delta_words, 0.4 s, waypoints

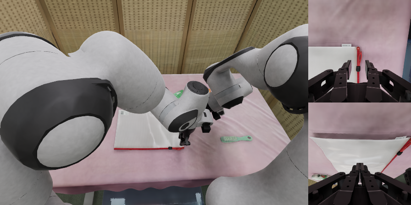R 161 708 511, -72 69 -3, 5 0 -100, 1. L 145 702 385, 0 100 0, 4 0 -100, 28. Camera 795, 2 76 65, 100 -3 0

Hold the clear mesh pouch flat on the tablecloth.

done
